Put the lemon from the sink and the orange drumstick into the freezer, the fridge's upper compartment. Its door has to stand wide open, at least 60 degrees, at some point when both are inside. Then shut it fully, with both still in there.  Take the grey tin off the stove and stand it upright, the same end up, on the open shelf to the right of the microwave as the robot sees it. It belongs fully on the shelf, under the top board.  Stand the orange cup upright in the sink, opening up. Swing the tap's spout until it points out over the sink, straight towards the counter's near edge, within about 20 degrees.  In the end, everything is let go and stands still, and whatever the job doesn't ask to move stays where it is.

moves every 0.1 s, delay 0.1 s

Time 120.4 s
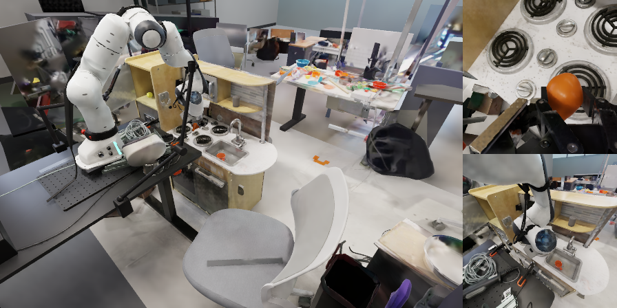C537 R446696584488579560598521493045e415544513

R453475506511493501490
R448473508512492500490
R456476504510493500490
R455476504510494499490
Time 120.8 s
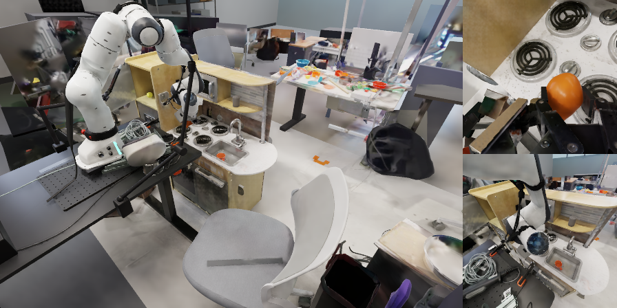C537 R435691589482573566597522502045e413541512

R454475504511494499490
R449473506512494499490
R458477502510496499490
R457476501510496499490
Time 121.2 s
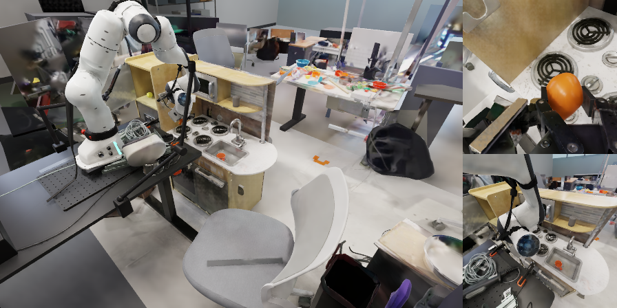C537 R422686593477565572597522512045e410538511

R456475502510496498490
R451474504511496498490
R459477501509497498490
R459477500509497498490
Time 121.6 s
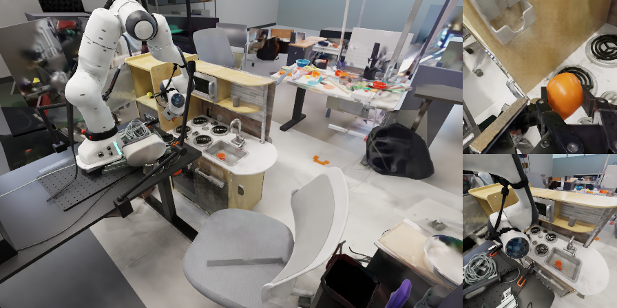C537 R412682596474560576596520517045e408536511

R458477501510498497490
R453476502511498497490
R461480499508498497490
R461480499508498497490
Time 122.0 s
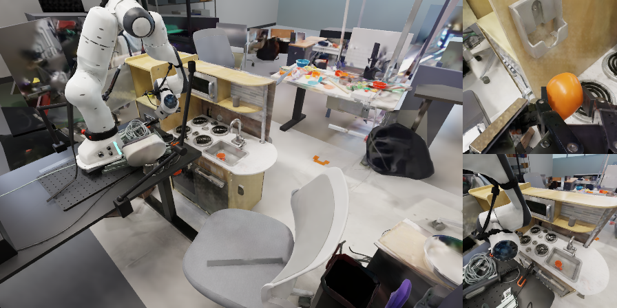C537 R400677599471553580596518523045e405534511

R460480501508499497490
R458480502509499496490
R454481502508499496490
R452481503508499496490
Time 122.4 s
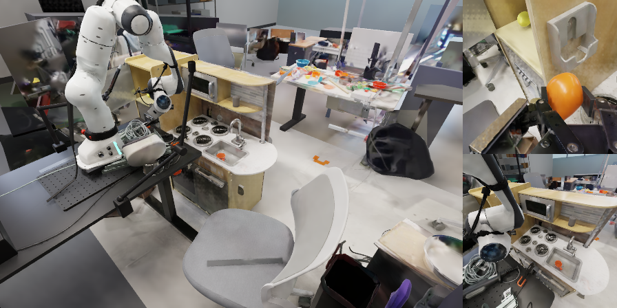C537 R390673601469547583595516527045e403532512

R458483502507499496490
R459484504507499495490
R459484506508500494490
R464486506507500495490
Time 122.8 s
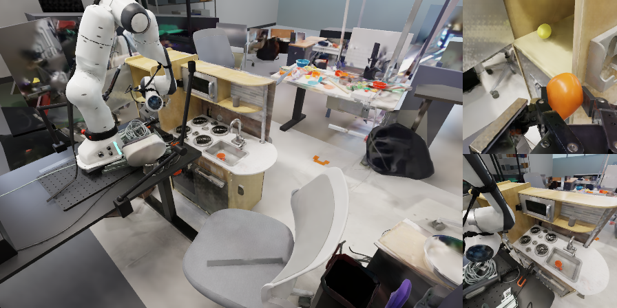C537 R377669605468541585595512530045e400531514

R463487510507501494490
R464488514507501494490
R468490513507501494490
R468493518507501494490
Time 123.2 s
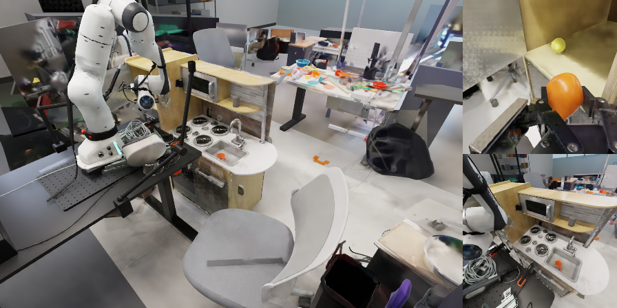C537 R366665610468536588594507532045e398530518

R470496524507502494490
R475499523507503495490
R479505530507504495490
R484509536507505495490
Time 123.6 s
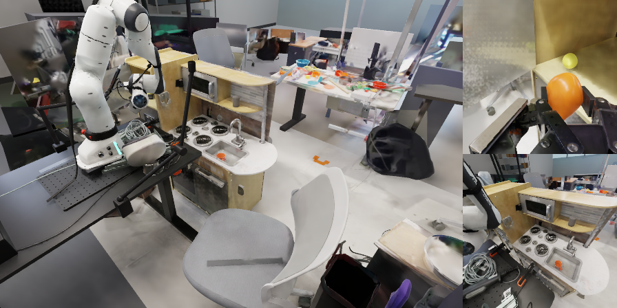C537 R357662617468531590594501533045e396532523

R490512530506505495490
R496517532505505495490
R501521533505506495490
R506523536504507495490
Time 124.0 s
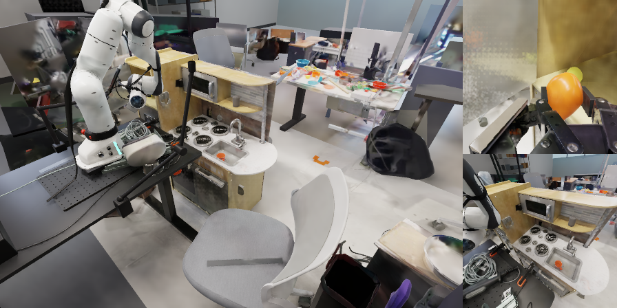C537 R352662628471525592595497531045e398538529

R508524536504507495490
R509523534503507494490
R510522532503507494490
R510520529502507495490
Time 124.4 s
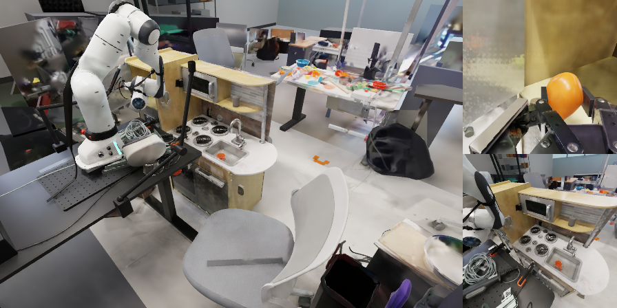C537 R354665639475521595596493527045e401545536

R509519525501507495490e505524518
R508516517500506495490e505519513
R507516513500505496490
R506515510500504496490
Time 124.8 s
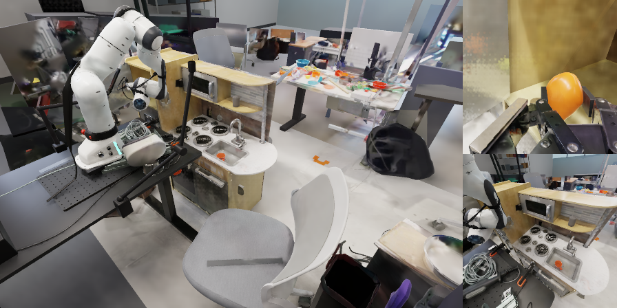C537 R356667647480519596597490522045e403551540

R504513509499504496490
R503512507499504496490
R502512506499504496490
R501512505498503496490
